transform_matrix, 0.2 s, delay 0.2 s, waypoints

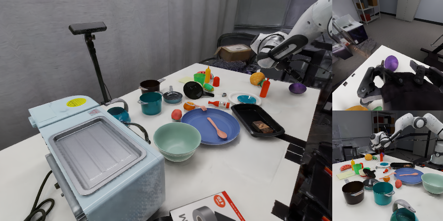R 381 -615 105, -68 -43 -59, -54 84 0, 88. Camera 311 572 492, 57 -62 -54, -75 -66 -2
matrix: -0.493 -0.538 -0.683 0.381 -0.317 0.843 -0.435 -0.615 0.810 0.002 -0.586 0.105; gripper: 0.088

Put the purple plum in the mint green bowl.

matrix: -0.490 -0.569 -0.661 0.394 -0.338 0.822 -0.458 -0.621 0.804 -0.001 -0.595 0.090; gripper: 0.089
